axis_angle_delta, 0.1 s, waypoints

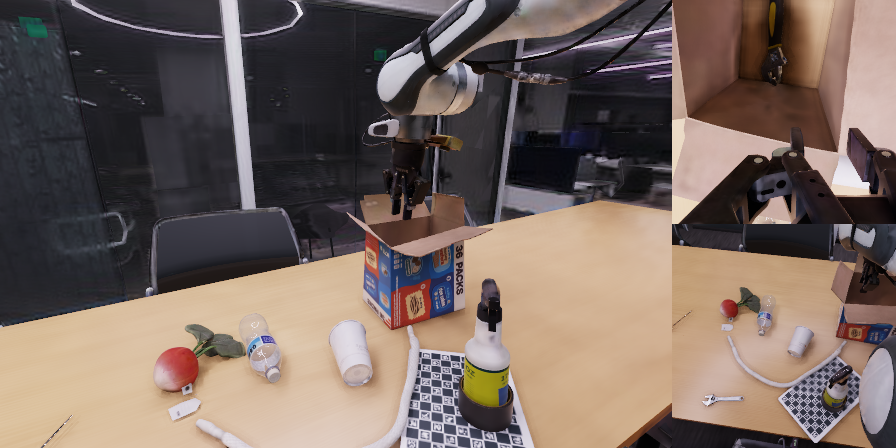R 675 3 300, 9 0 -100, -99 -8 -9, 39. Camera 56 434 501, 88 -38 -29, -40 -92 -2

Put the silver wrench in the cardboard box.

position: -3.3 2.2 -0.6; rotation: -0.20 -0.62 -0.76 4.1; gripper: 3.8
